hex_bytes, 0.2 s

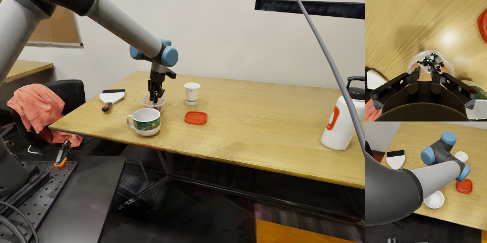R -152 449 968, -23 97 -2, 58 12 -81, 30. Camera 518, 0 52 86, 100 0 0

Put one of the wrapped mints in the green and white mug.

8008067FD804806805A5C
